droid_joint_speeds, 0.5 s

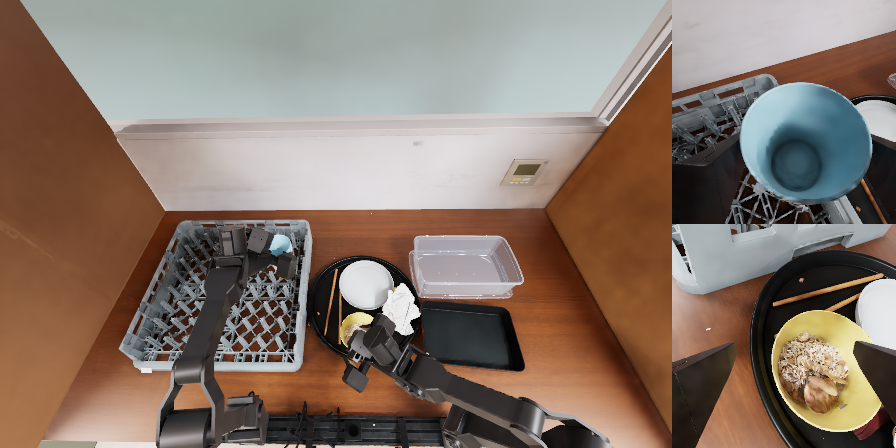R joints 55 65 25 -3 5 -10, 193 -5 92, 49 53 -69, 83 -52 20, 86. L joints 5 79 63 -23 23 17, 402 214 236, 74 -33 -58, -40 -92 1, 73. Camera -58 19 899, 64 4 -77, 3 -100 -3

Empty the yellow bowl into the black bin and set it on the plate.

[0.03, -0.01, -0.02, 0.01, 0.00, 0.00, 0.00, 0.00, 0.00, 0.00, 0.00, 0.00, 0.00, 0.22]
